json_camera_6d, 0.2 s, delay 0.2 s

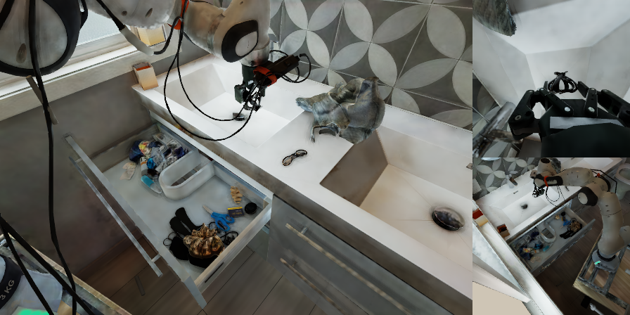R 61 -196 797, 8 51 86, -76 59 -28, 72. Camera 447, -5 -71 -70
{"arm": {"position": [0.061, -0.196, 0.797], "rotation": [0.644, 0.629, -0.436, -0.761, 0.585, -0.280], "gripper": 0.072}}

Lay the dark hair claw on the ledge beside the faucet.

{"arm": {"position": [0.072, -0.211, 0.788], "rotation": [0.451, 0.756, -0.474, -0.865, 0.500, -0.024], "gripper": 0.031}}
